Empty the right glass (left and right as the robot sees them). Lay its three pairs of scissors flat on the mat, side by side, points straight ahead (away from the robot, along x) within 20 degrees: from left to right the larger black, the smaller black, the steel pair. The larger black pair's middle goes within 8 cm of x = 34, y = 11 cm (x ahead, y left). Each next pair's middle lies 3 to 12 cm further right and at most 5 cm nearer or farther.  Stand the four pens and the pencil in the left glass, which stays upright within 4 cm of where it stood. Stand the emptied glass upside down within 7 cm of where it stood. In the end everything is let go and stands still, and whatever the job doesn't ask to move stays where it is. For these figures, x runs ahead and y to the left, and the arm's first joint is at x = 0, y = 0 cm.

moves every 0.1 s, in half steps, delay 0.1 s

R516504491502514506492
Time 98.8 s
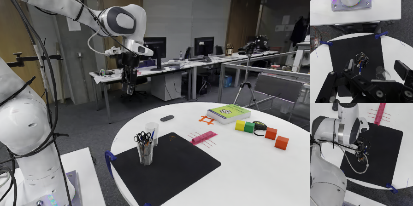C521 R466559427481596481460510591087e390470363

R532508483506528513492
R549512477509540519486
R557512474511546525492
R563510478511550525486
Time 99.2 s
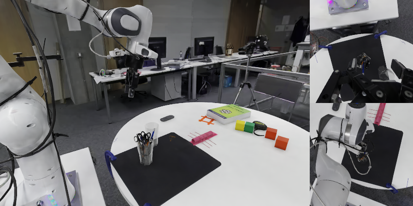C521 R470561423473595488472505596070e393470364

R564506482509550526492
R559504483508550528486
R558502484508550528492
R557504483508548528486
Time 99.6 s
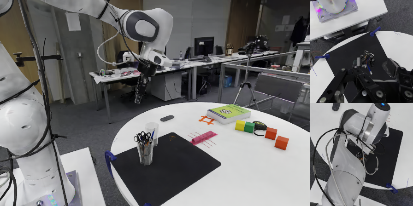C521 R479564419461592501496497600054e402470367

R557504483508548528493
R552508484508546528487
R551512485508544528494
R546520486507542526487
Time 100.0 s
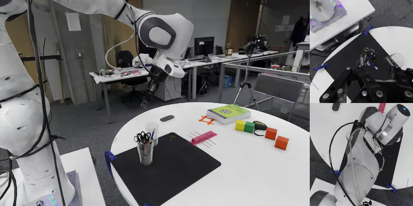C521 R487567416453587515519493598042e411470369

R545526488508540525492
R539538490507534523490
R536550493507532520500
R526566499505524515500
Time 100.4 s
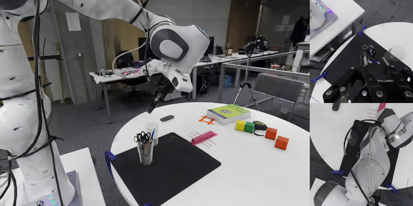C521 R492574413448581527536492593030e419472370

R518578506502518509500
R511578509500512506500
R504572510501508504500
R501560510
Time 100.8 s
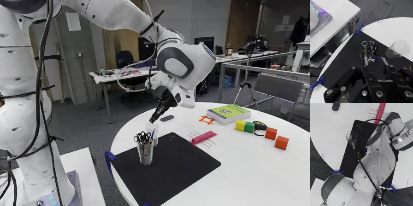C521 R493585413446579530543494590030e426474372

R499548511
R499538511
R499530511
R499524508
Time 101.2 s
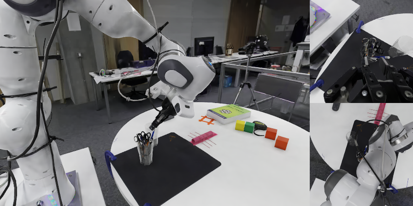C521 R493592413446578531544495590030e430475373

R499522508
R499520508
R501520510
R501520510
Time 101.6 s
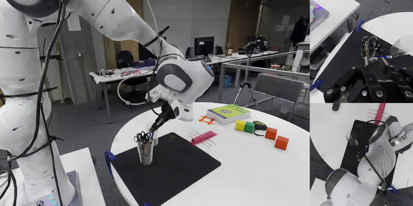C521 R492595414446578531544495590030e431475373

R501514510
R501510507
R501504507
R504502507
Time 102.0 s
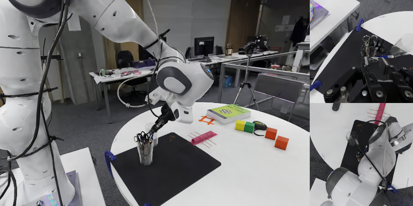C521 R492597414446578531544495590030e432476374

R504502507
R504502507
R502502506
hold
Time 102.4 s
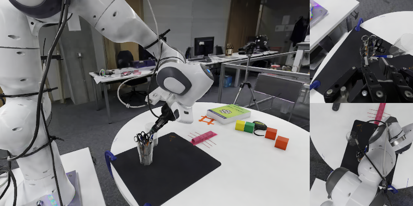C521 R493597414447578532544494590030e432476374

hold
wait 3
R491510505496500501500
R482522510493500501500
R476534515490500504500
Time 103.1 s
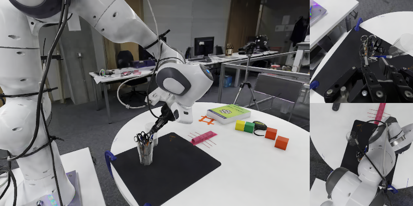C521 R492598415447579532543493590030e432476374

R472538516485500505500
R472542516487502503500
R472542514490502504500
R477534510491502502500
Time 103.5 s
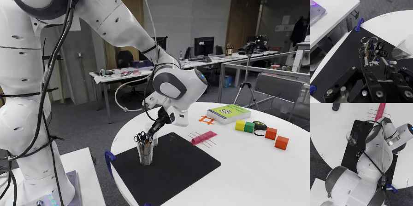C521 R488604418445579528542497591030e433477376

R481526506494504502500
R488514505496504501500
R493506504496504501500
R497502503496504501485
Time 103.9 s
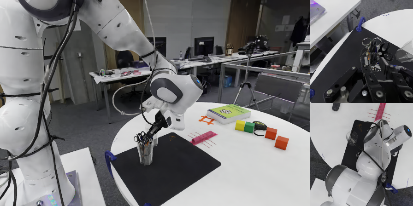C521 R485608419445579527542498591030e434477377

R498498504496504501485
R500498503496504501488
hold
hold
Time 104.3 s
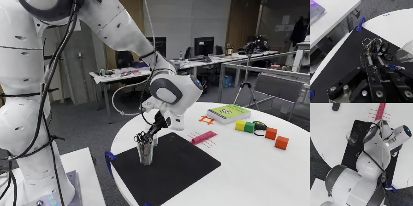C521 R485608419445579527543499590014e434477377

hold
hold
hold
hold
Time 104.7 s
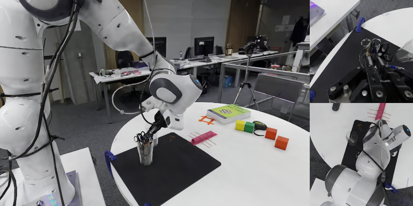C521 R485608419445579527544500590014e434477377

hold
hold
R502498499500500500485
R502498499500500500485
R502498499500500500488
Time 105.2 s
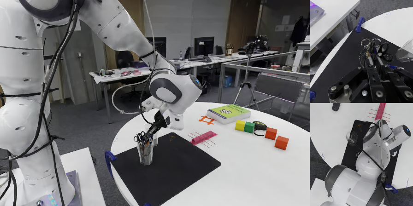C521 R485608419445579527544500590009e434477377

R502498499500500500491
R502498499500500500492
R502498499500500500492
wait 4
R500478500
R498458501
R496420501
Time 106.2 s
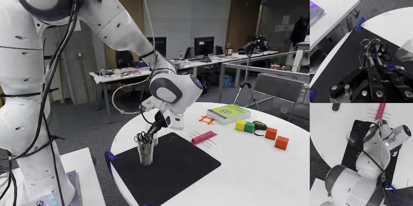C521 R486607419446579527544499590009e432476376

R492390499
R488364495
R486350493
R485344492
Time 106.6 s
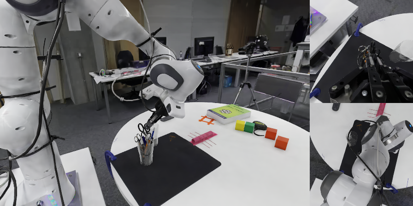C521 R486590420446579528545498590009e425473373

R487344490
R488392492
R489440491
R491482489
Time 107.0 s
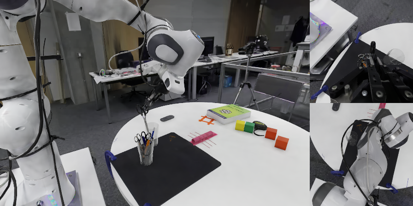C521 R486570420447580529545497589009e416471370

R492502491497496505492
R492508491497496505492
R493508492497496505492
R495506494
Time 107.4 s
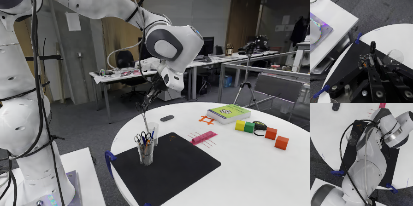C521 R485570420446580528544499590009e415471369

R499504496
hold
R503498500
R504496502
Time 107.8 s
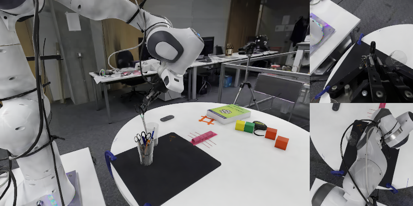C521 R484571419445579527544500590009e416471370

R504496502
hold
hold
hold
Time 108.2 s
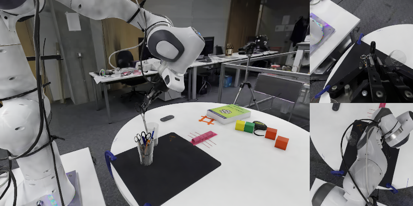C521 R485570419445579527544500590008e416471370

hold
hold
hold
R491500508501488489492
R480498517500478479492
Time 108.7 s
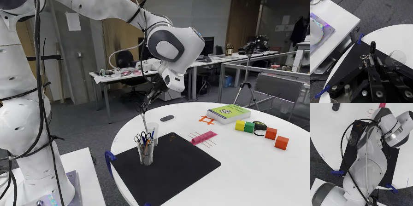C521 R485570419445579526542500591008e415471370

R473498526498468470492
R468496530499464462492
R462498533500462457492
R458498528502462459492
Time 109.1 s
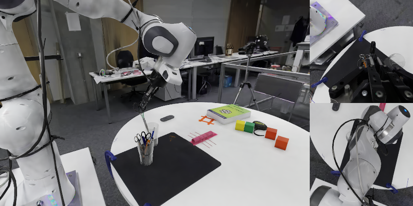C521 R482570424452586515526498597008e411470370

R457500524503462458492
R460502521503462458492
R462506520503464458492
R462508520504464459492
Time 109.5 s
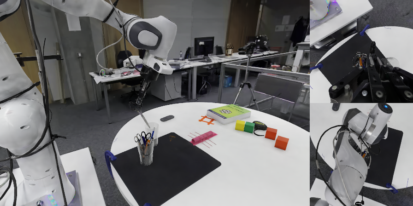C521 R477569429465594506505496600008e401470368

R462512520504464462492
R465516517504464462492
R466524516504466465492
R471530515505468466492
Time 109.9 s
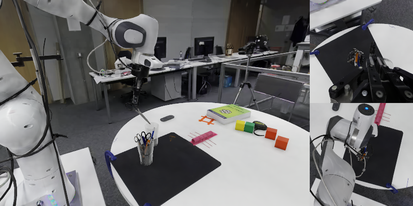C521 R473570432478598501489497599008e394470365

R474540512505472469492
R475546511505474472492
R478558508505478475492
R481568506504480478492
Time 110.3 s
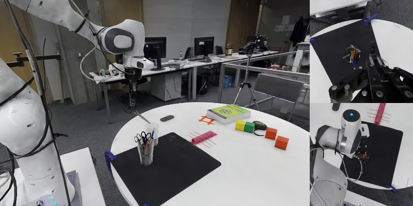C521 R469576436492600498474499597008e389470364

R486582502506484482492
R489592499504488486492
R493576498505492490492
R497582500505494493492
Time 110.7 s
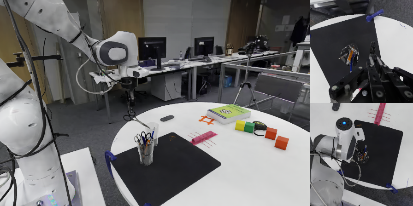C521 R468587436498600498468501595009e389470365

R500588500505496496492
R501582502505496496492
R498590501
R500596503505498496492
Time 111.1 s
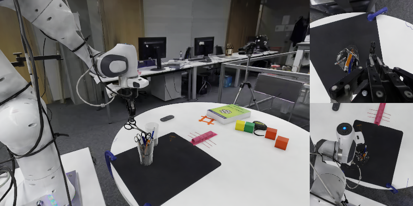C521 R468598436498600498467501594009e395470369

R500586500
R493572495
R489558491
R485548489503500495492
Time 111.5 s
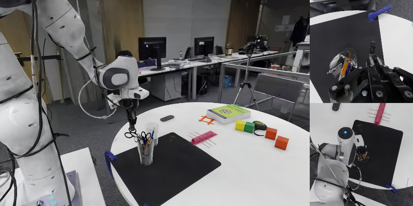C521 R467609436497600499466500594009e402470373

R483544486503500495492
R475548477501492492492
R471552470499482493492
R467554462492472488492
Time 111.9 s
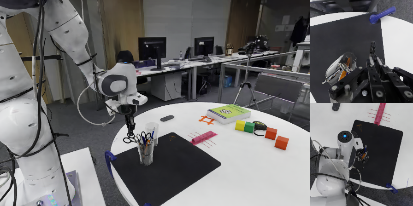C521 R464616434498600497462502592009e405470376

R465554459485464486492
R468552459479464481492
R467552462476466478491
R467554465472472477491
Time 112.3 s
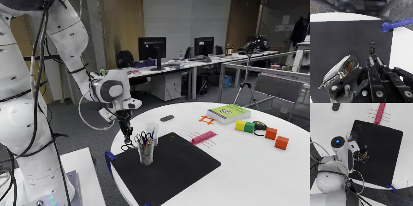C521 R461621430507599488446514583009e407471378

R467554471472478477491
R466552476469484476492
R470546481468488475491
R475536490477494483491
